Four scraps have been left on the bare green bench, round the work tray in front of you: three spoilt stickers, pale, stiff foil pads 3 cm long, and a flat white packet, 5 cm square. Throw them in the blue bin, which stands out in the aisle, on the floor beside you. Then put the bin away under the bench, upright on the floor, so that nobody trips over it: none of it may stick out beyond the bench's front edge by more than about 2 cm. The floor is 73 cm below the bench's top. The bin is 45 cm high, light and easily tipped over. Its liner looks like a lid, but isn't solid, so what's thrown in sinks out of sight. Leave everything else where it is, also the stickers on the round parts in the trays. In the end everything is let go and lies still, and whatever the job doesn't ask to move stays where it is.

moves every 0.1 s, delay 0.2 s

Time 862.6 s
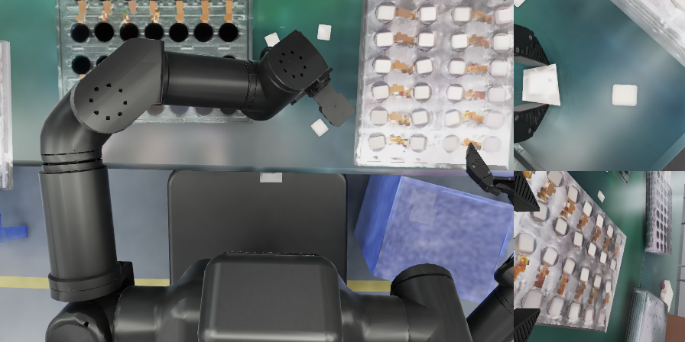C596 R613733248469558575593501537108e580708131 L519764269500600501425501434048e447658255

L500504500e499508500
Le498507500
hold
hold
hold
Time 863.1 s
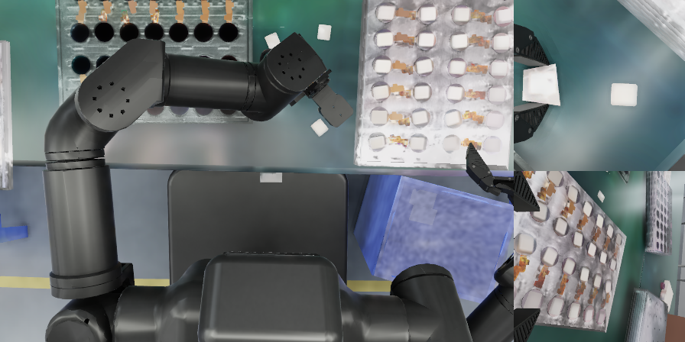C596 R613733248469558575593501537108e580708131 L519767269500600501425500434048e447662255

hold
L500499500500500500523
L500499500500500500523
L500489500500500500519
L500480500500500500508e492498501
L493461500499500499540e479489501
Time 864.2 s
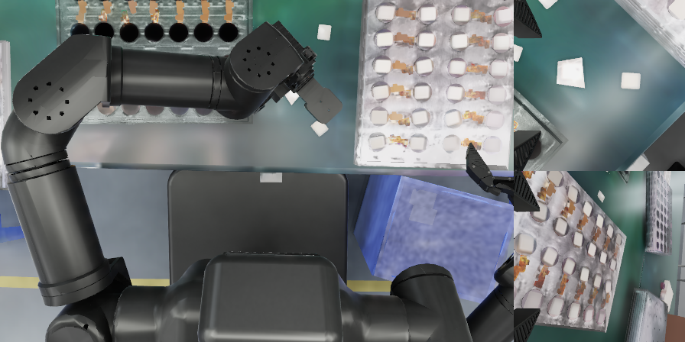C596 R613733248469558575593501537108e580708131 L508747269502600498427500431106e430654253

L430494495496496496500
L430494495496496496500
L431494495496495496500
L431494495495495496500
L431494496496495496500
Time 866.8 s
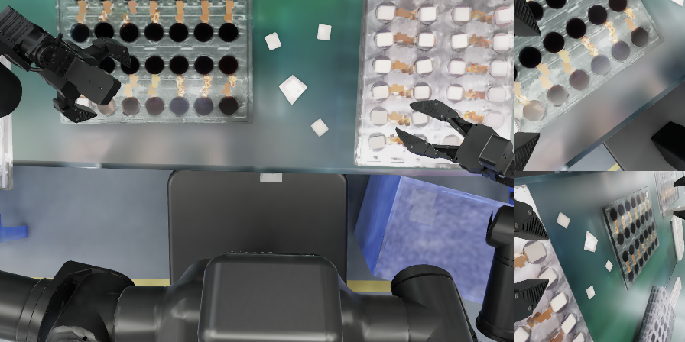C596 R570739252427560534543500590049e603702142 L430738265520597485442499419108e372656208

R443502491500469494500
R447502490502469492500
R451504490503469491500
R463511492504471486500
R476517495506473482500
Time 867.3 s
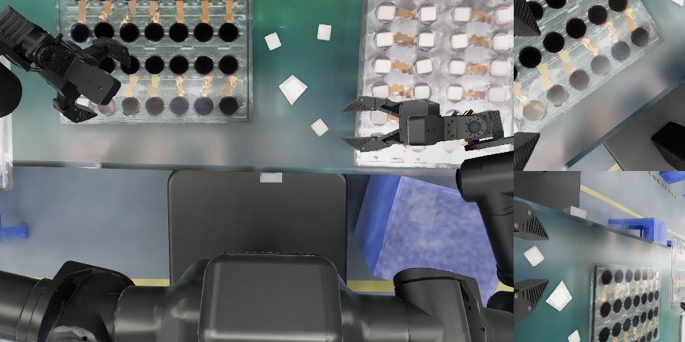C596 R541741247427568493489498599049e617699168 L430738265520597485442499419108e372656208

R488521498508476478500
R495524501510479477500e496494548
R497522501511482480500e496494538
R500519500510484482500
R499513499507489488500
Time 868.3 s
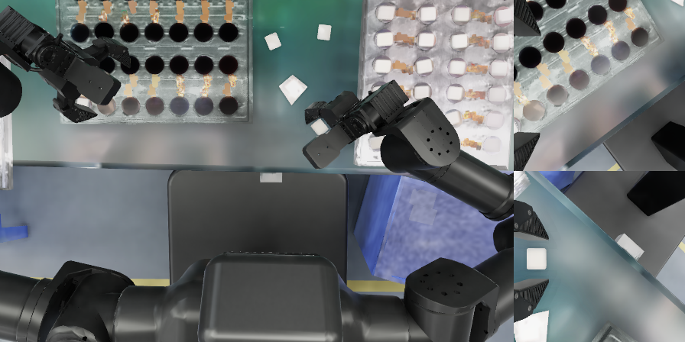C596 R533757245480596483437500577049e616697202 L430738265520597485442499419108e372656208

hold
hold
R498507500
R497515500
R497518500
R497518499e499499504
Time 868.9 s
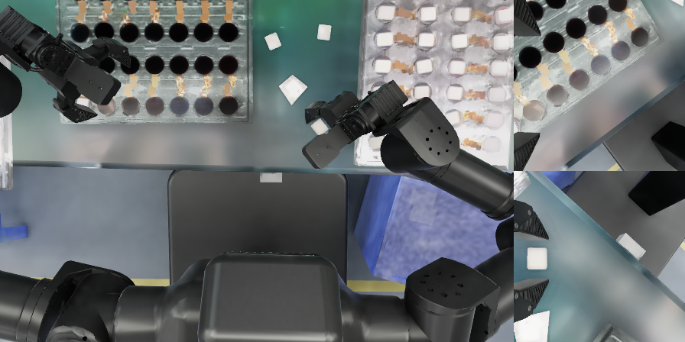C596 R533759245480597484437499577049e616696202 L430738265520597485442499419108e372656208

R498511499e501497504
R502503500
hold
hold
R501502500
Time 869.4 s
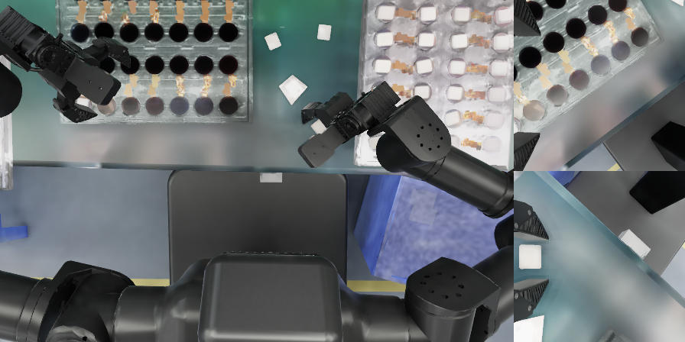C596 R532764245480597484436500577049e616697203 L430738265520597485442499419108e372656208

R501504500
R501504500
R501505500
R500505500
R500505499e502495505
R499504499e502494505
R500500500
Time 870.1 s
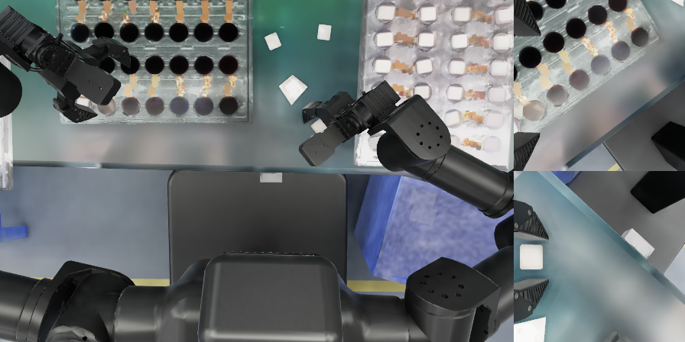C596 R532766246480597484437500577049e616696203 L430738265520597485442499419108e372656208

hold
hold
hold
R500499500500500500464
R500498500500500500464
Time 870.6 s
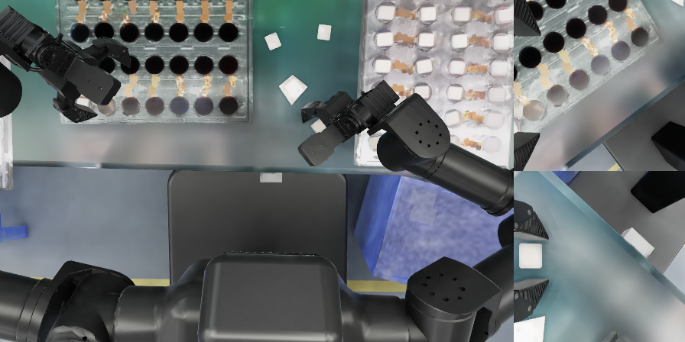C596 R532766246480597484436500577049e616695205 L430738265520597485442499419108e372656208

R500499500500500500472
R500501500500500500487
R500501500500500500486
R500501500500500500487
R500497500499504500490
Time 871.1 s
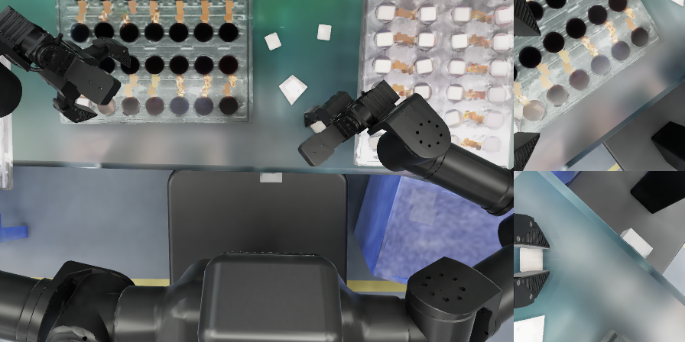C596 R532765246480597484436500577028e617695205 L430738265520597485442499419108e372656208

R500493500498509500490
R499482499495517501490
R499474499492523502490
R499470500492527504490
R499470500492528505490
R504474503493528507490e505499489
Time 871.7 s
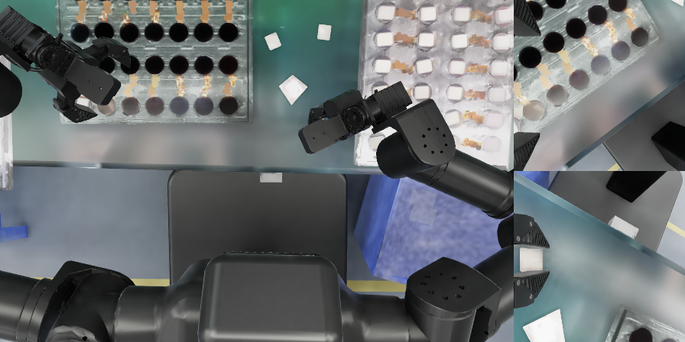C596 R532758246474595482461507592028e617695203 L430738265520597485442499419108e372656208

R508477507494528509490e506502480
R520482512496529510490
R524487514498529513490
R529491513500529514490
R531493513501529514490
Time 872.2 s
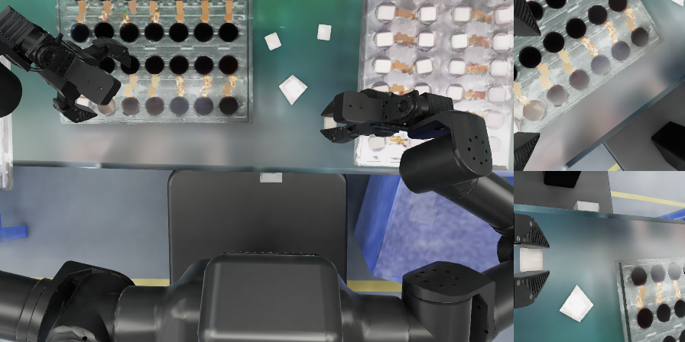C596 R537747250452587491509516598028e618698192 L430738265520597485442499419108e372656208

R540493506502530512490
R548492500503531509490
R556494484502527502490
R562496471500522495490
R560498460496514490490
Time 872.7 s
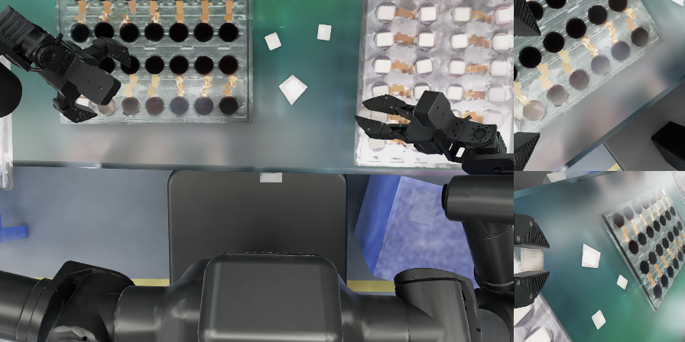C596 R556742254439575523554519582028e609706160 L430738265520597485442499419108e372656208

R556499455494509487490
R553500451493504484490
R551500448492501483490
R550502448492500482490
R550504447492499482490
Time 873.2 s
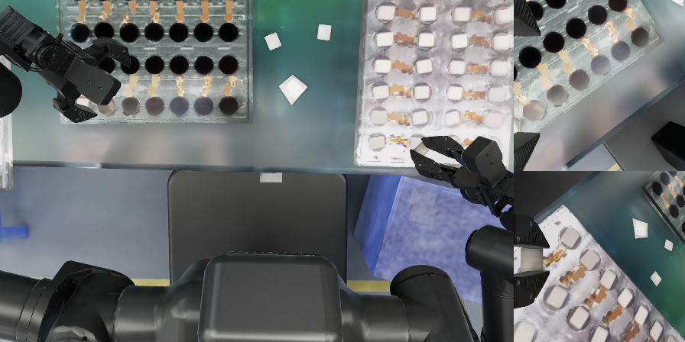C596 R585741234460588528571510569028e603694134 L430738265520597485442499419108e372656208

R547511446492499483490
R547518446492499483490
R542529447493500485490e476458472
R538536450493500487490e482462480
R529547452492501489490
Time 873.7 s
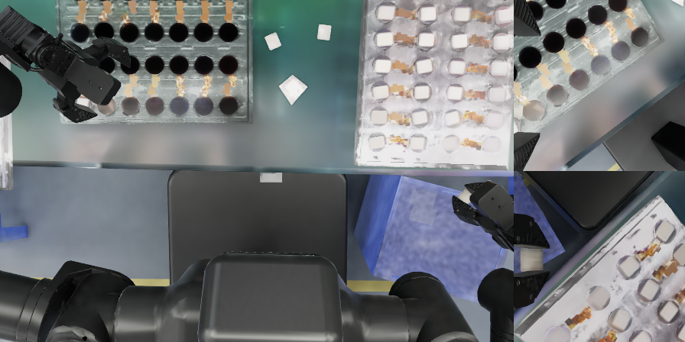C596 R610747210490598517571495570028e595676116 L430738265520597485442499419108e372656208

R523554458493501491490
R513561466494501495490
R510564471495502497490
R506566477496502498490e514519512
R505566479496503498490e514524514
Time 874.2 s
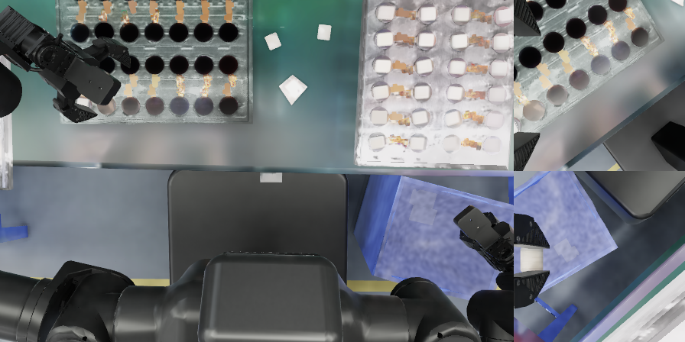C596 R624773190509599507571489570028e591669112 L430738265520597485442499419108e372656208

R505566480496503498490
R505566481496502498490
R505559484496502498490
R504552487497502498490
R503537493
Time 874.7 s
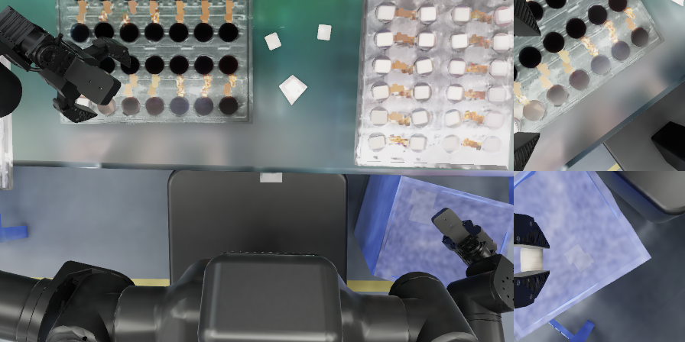C596 R628806178514599500574490567028e595681119 L430738265520597485442499419108e372656208

R502524496
R502510500
R500503502
R500500503
R500500502
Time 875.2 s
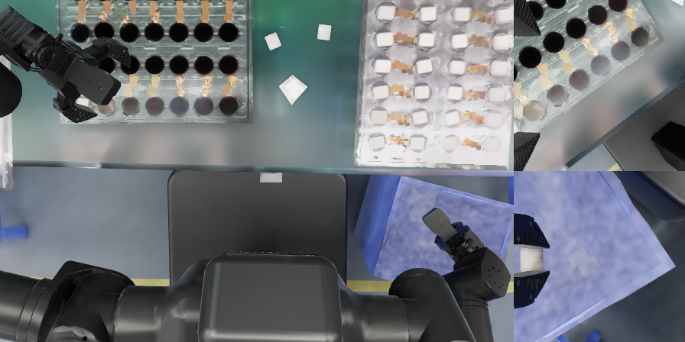C596 R630819175515599498575490566028e595690123 L430738265520597485442499419108e372656208

hold
hold
R500499502500500500539
R500499501500501500539
R499490503500500500531
R497482506500499500513
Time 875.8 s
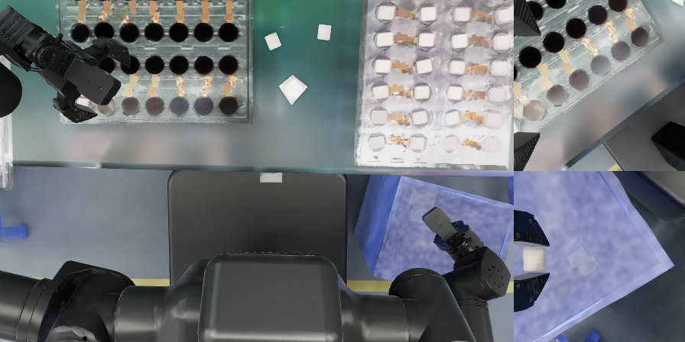C596 R630819175515599498575490566043e595689123 L430738265520597485442499419108e372656208

R495463511500498500500
R493447515500497500500
R493437519501496499500
R492434519501495499500
R491433519501495500500
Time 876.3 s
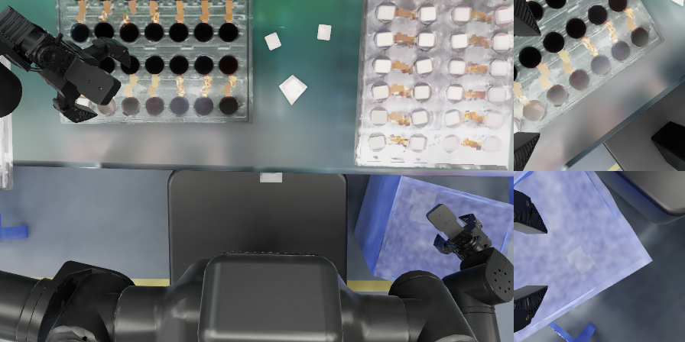C596 R627803181514599498573490568065e596682120 L430738265520597485442499419108e372656208

R492433519501496499500
R491434522502496500500
R488436524502496502500
R484440529504497505500
R480443535506497508500
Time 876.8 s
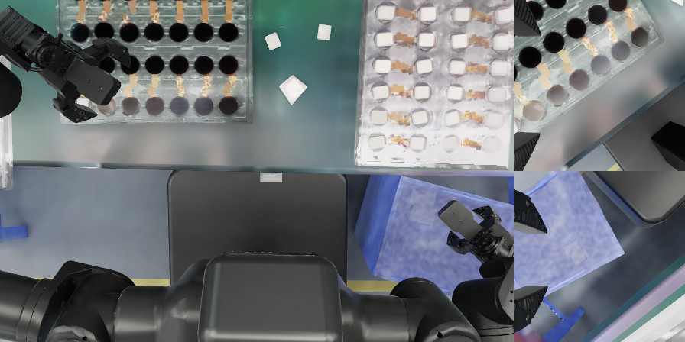C596 R621770191513599501568490573065e598668115 L430738265520597485442499419108e372656208

R474450542509498512500
R471457549511498515500
R466469554513498520500
R463477558515498522500
R460487558516498524500
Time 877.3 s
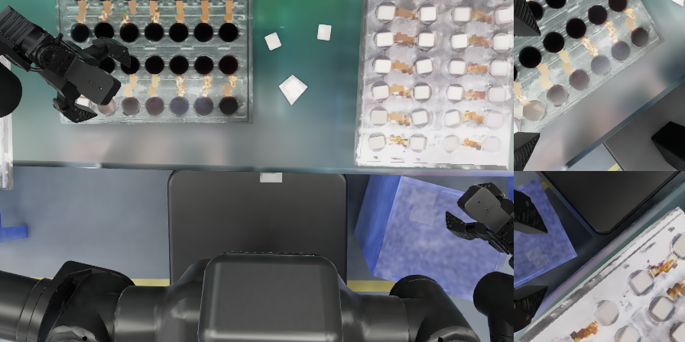C596 R605746210488598513566498575065e598673117 L430738265520597485442499419108e372656208

R458494557516497525500
R454499554513494523500
R451501551512491520500
R446502546509486516500
R444504542507484512500
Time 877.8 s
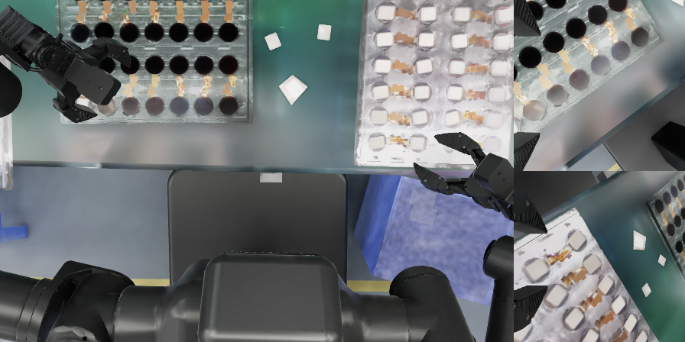C596 R582741237448579532559506581065e600694131 L430738265520597485442499419108e372656208

R441506538505480506500
R439508533502478501500
R439508528502475495500
R440509523502473491500
R442510520504472488500
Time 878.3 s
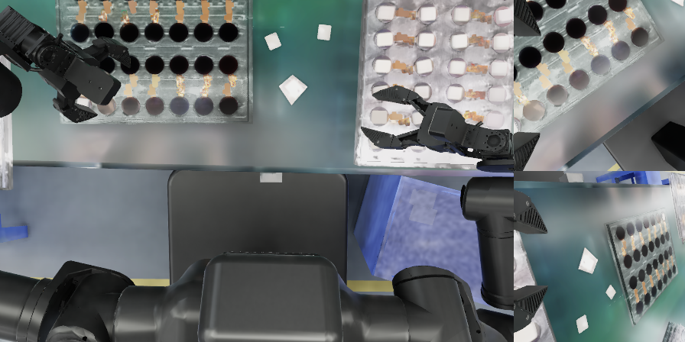C596 R556744254429568520533506594065e609704154 L430738265520597485442499419108e372656208

R443510519506473488500
R448509517506472488500
R451509516507471487500
R464511514507471485500
R474513510507471483500
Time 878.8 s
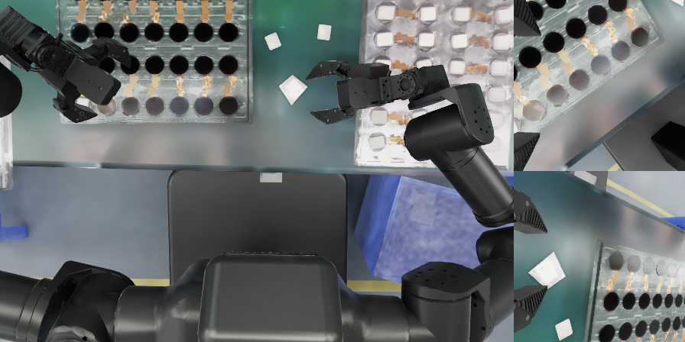C596 R525751264443582491480497598065e612704196 L430738265520597485442499419108e372656208

R488514507506475483500
R495512503506478484500e487482538
R499509502505485488500e496481528
R501505503504490492500
R502503502502496496500
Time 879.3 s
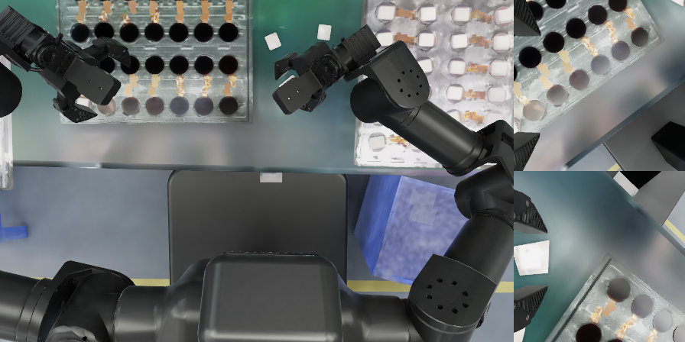C596 R517758266475595482439499579065e600701220 L430738265520597485442499419108e372656208

hold
hold
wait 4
R499507499500498500500
R499515498
R499518498500498500500
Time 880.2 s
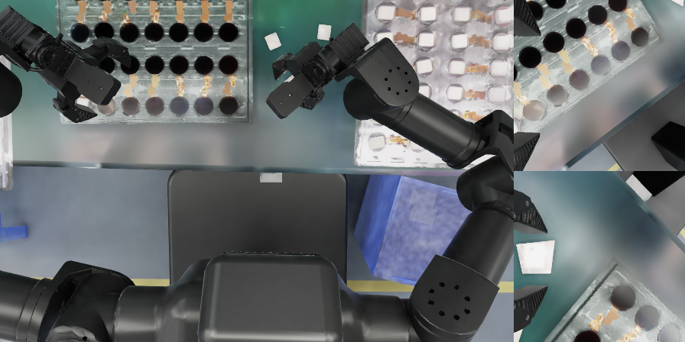C596 R517759267481597483434500575065e599699224 L430738265520597485442499419108e372656208

R500518497499497500500e502495504
R500511499e503493505
R503503501
hold
hold
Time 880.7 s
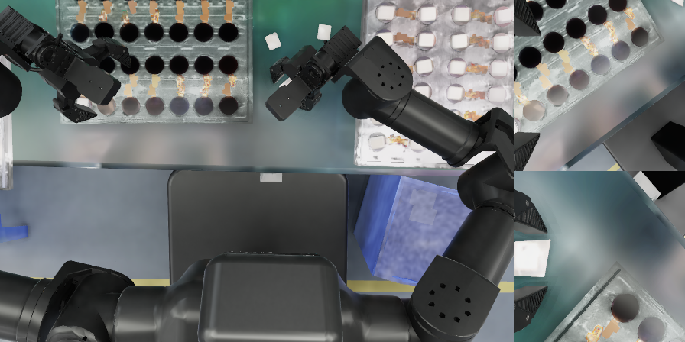C596 R517766266482597482431500572065e599698224 L430738265520597485442499419108e372656208

R500502500500501501500
R500504500
R501505499
R501504499
R501504500e503493503
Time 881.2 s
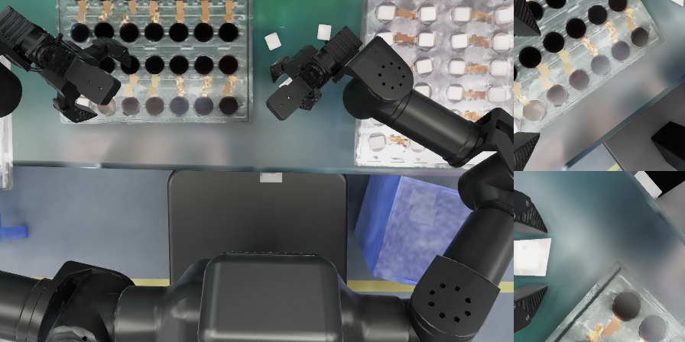C596 R517766267481597482431500573065e600698224 L430738265520597485442499419108e372656208

R501505500e503492504
R502505500
R500500500
hold
hold
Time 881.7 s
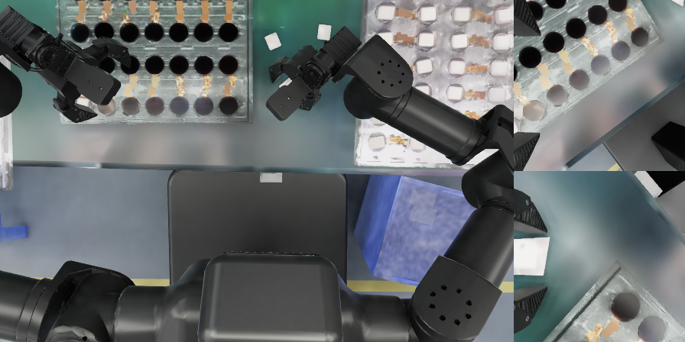C596 R516767267480596482431499573066e600696225 L430738265520597485442499419108e372656208

hold
R500499500500499500465
R500497500500499500465
R499498500500500501473
R500501499500500501488
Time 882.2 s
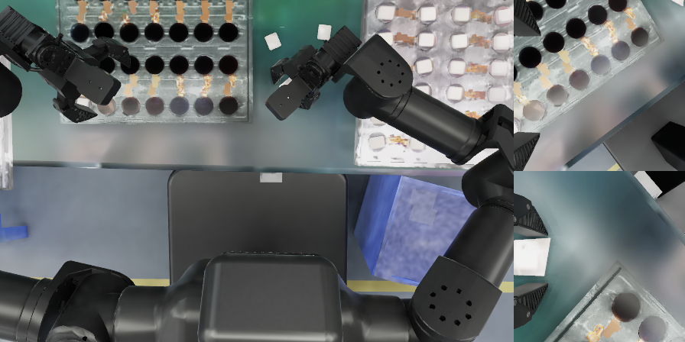C596 R516766267481596482431500572052e600696226 L430738265520597485442499419108e372656208

R500502499500500500487
R500502499500500500487
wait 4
R500497499499505501490
R500493499499510502490
R500482500499519504490
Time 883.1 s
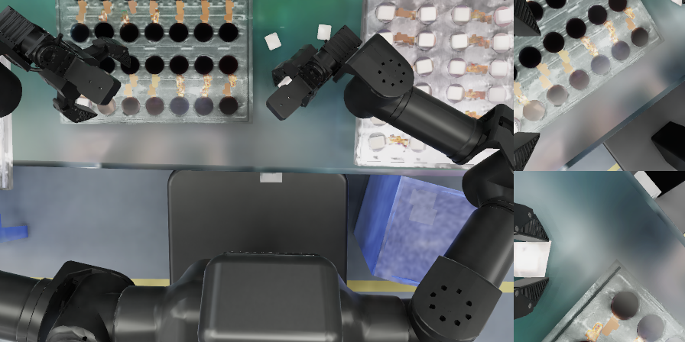C596 R516766267480596482432499573045e601696225 L430738265520597485442499419108e372656208

R499474500499526506490
R502471499499530507490
R505472497498532508490
R515477494497531509490
R523481492496529509490
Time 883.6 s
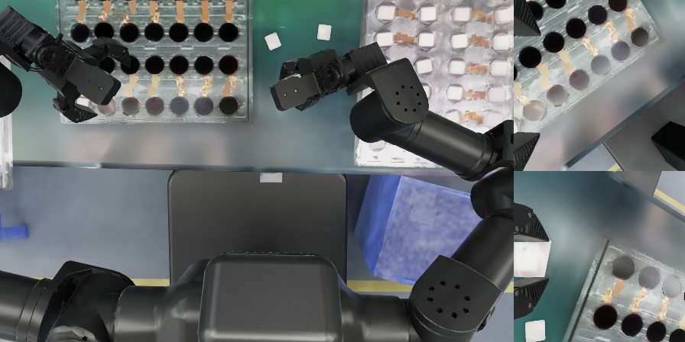C596 R517755267466594492469497595045e606697218 L430738265520597485442499419108e372656208

R533486490494528510490
R538489489494527511490
R544492488495528512490
R544492487497527512490
R549493480498527511490
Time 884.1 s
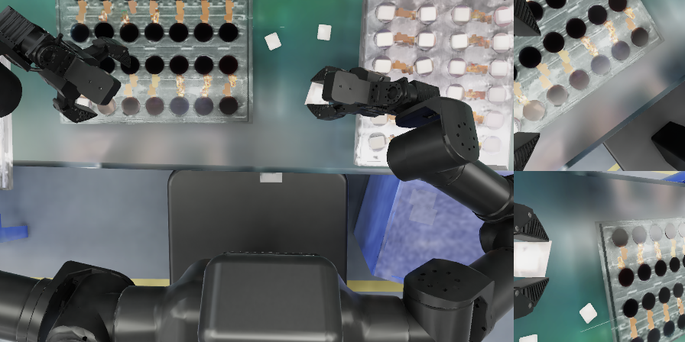C596 R531747264449586506520504598045e612702196 L430738265520597485442499419108e372656208

R555493475498527510490
R558495466498523506490
R558495459497519503490
R556497453496513498490
R554498451495509494490
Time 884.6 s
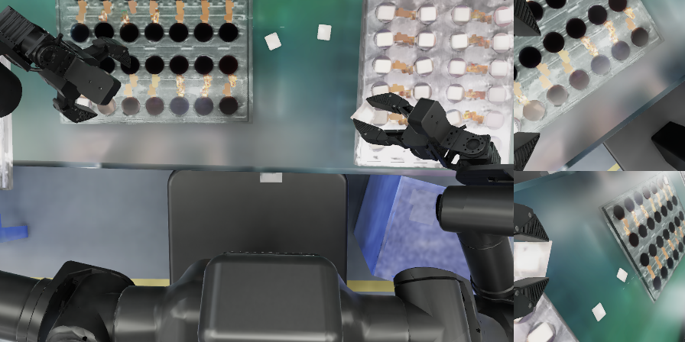C596 R556742252442577528557514581045e608706157 L430738265520597485442499419108e372656208

R551500448494503491490
R549501446494500490490
R547504444493498488490
R547508443492497487490e485450458
R545516444492497487490e484449464
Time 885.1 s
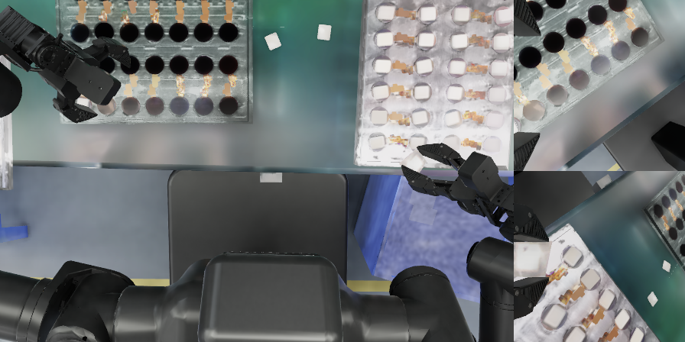C596 R581741228454585525564512576045e599692128 L430738265520597485442499419108e372656208

R545523444492498486490
R541532448492500487490
R537539452493501489490
R531548458493502491490
R528553463493503491490e507484499
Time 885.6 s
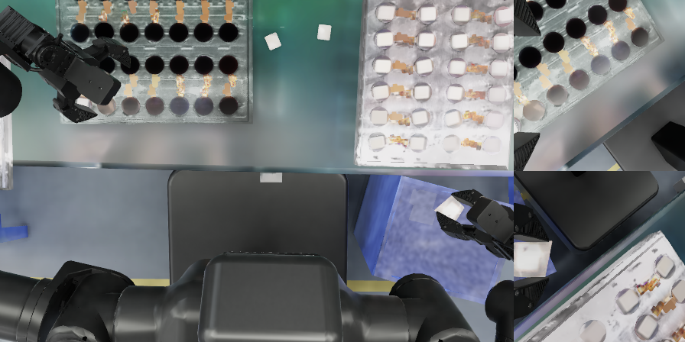C596 R603752203475596513563505578045e591673113 L430738265520597485442499419108e372656208

R522558471494503493490e515493505
R519561472494503494490
R517563477495504495490
R516564480495504495490
R517564482495504495490
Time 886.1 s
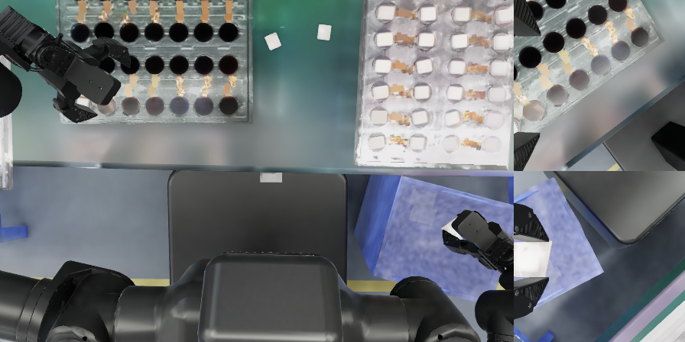C596 R617780187491599505568502573044e593671114 L430738265520597485442499419108e372656208

R517564483495505495490
R515557485496504495490
R513550488497503496490
R509535492498502497490
R507523496498502498490
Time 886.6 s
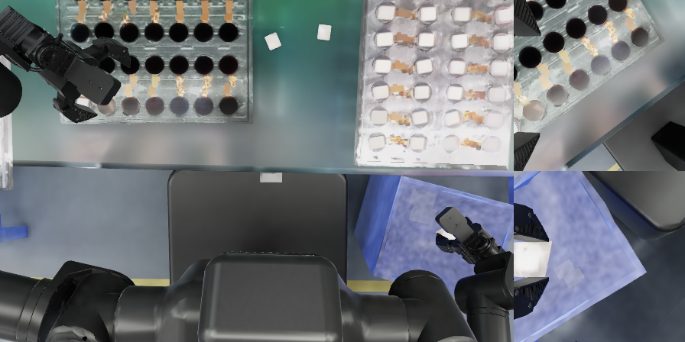C596 R626811177501600497573501568044e596685121 L430738265520597485442499419108e372656208

R503510500
R503503502
R502500501
hold
hold
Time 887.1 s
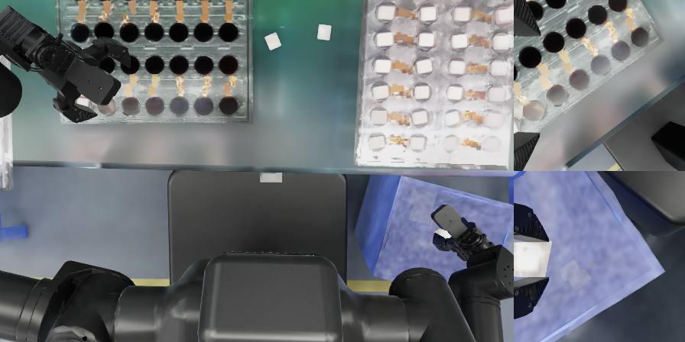C596 R628819176503600495575501566044e596691125 L430738265520597485442499419108e372656208

hold
R501499501501500500518
R501499501501500500518
R498491502500499500515
R494483505500498500506
R489462511501495501500
R485447515501493501500
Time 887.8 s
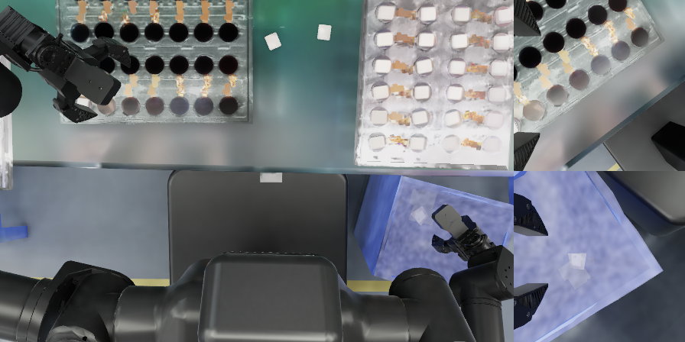C596 R628817177503600495574501567060e596689124 L430738265520597485442499419108e372656208

R485437517501492500500
R483435518502492500500
R483433519502492500500
R483433518501492501500
R482434522502493502500
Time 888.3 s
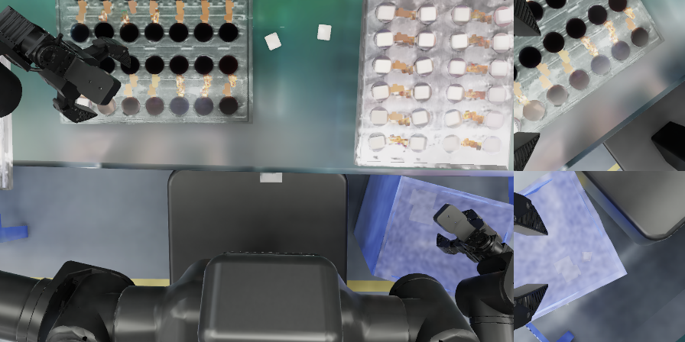C596 R621792184502600497567500575061e597676118 L430738265520597485442499419108e372656208

R481436524503493502500
R477440531505494505500
R474445537507496508500
R472453546510499512488
R469459552511500515488
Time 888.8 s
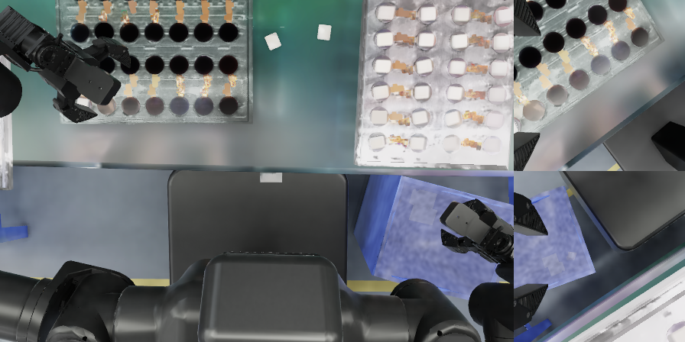C596 R608758197494600502556502583061e597666115 L430738265520597485442499419108e372656208

R467469559514502517491
R465477564516503519500
R463487564516505521500
R462493564517505522500
R458497562516503520500
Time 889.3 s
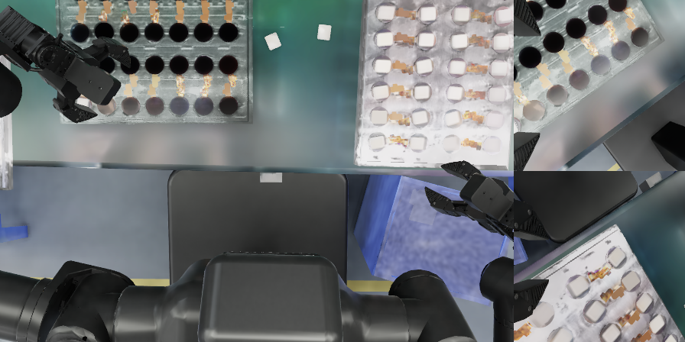C596 R590742223465591523559503581050e599683123 L430738265520597485442499419108e372656208

R456499559514500518500
R451500555511495514500
R450502553509492511500
R446502550507488507500
R444503547504485503500
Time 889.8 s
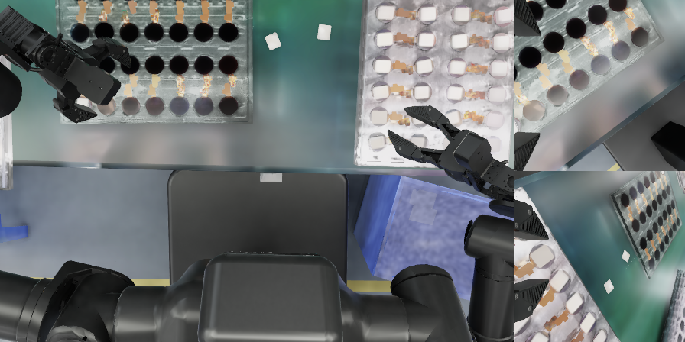C596 R568742252440568541558503581050e599703140 L430738265520597485442499419108e372656208

R441504543502481498500
R441506541502478495500
R440506539502475491500
R439507536502472489500
R438506536503471487500
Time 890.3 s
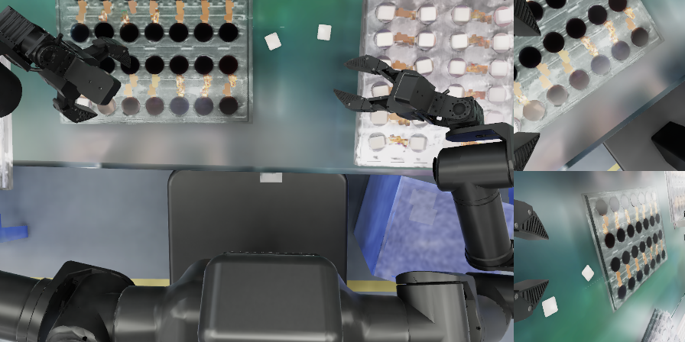C596 R539746273430567523531499595050e606710175 L430738265520597485442499419108e372656208

R438505537505471487500
R444507533505472484500
R452511529505474479500
R471512519504480477500
R485511510503486476500
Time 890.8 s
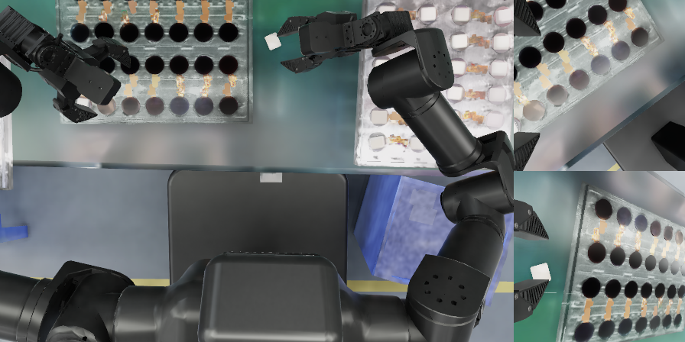C596 R511752289446584495481494598050e596706218 L430738265520597485442499419108e372656208

R495509504502492482500e482478529
R495505501501495489500e490481520
R502502502501498494500
hold
hold
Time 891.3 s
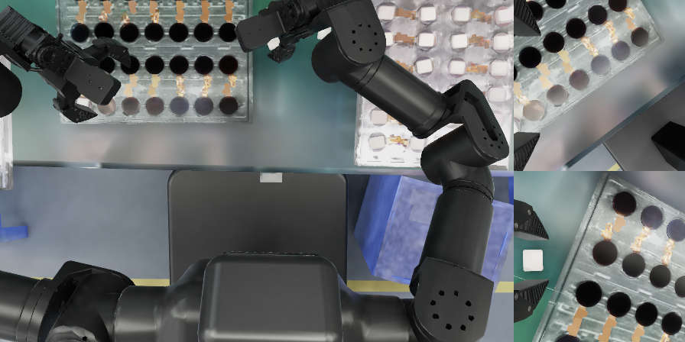C596 R505757292475596490462499592050e583697236 L430738265520597485442499419108e372656208

hold
R501507504500499500500
R502515507500498499500
R502519505
R500518501
R499512499
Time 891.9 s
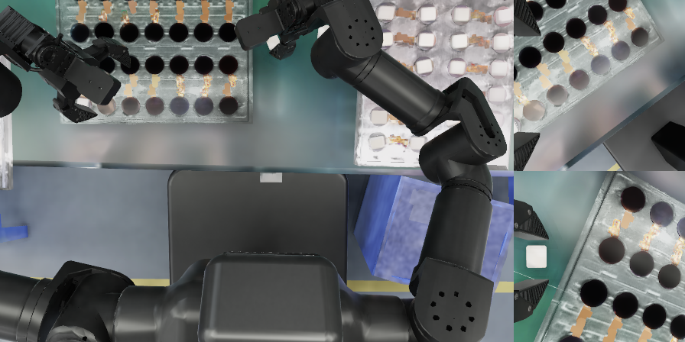C596 R506761294477597491460499592050e582696236 L430738265520597485442499419108e372656208

R499505498e501497502
R498501499e502496503
hold
hold
R499501500499500501500
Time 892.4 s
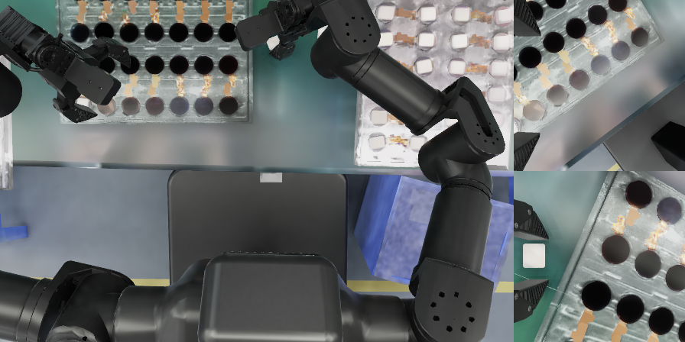C596 R506765294477597490460500592050e581696237 L430738265520597485442499419108e372656208

R499502500499500502500
R499503500
R500505499
R500505499
R500505499
